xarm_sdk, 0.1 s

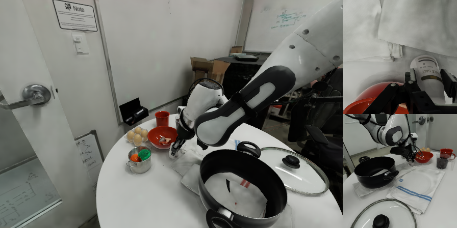R 789 10 36, 32 4 -95, -12 99 0, 37. Camera 515 431 480, 51 -72 -46, -81 -58 1
arm.set_servo_cartesian([789.0, 10.4, 35.6, 179.9, 19.0, -173.3])
arm.set_gripper_position(371)

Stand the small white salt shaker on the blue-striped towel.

arm.set_servo_cartesian([770.6, -2.3, 68.0, 180.0, 19.0, -173.4])
arm.set_gripper_position(0)
